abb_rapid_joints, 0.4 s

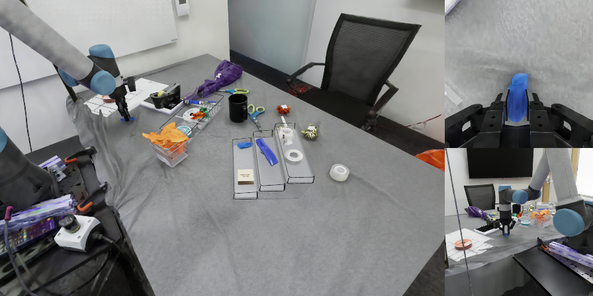R joints -165 -69 130 -151 -90 32, 390 245 36, 0 0 -100, -29 -96 0, 18. Camera 264 -727 611, 40 62 -67, 81 -58 -6
MoveAbsJ [-164.7,-69.2,130.1,-150.7,-90.2,32.4], vmax, fine, tool0;
g_MoveTo 18.2;

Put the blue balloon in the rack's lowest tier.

MoveAbsJ [-164.7,-83.4,125.1,-131.8,-90.2,32.4], vmax, fine, tool0;
g_MoveTo 0.0;
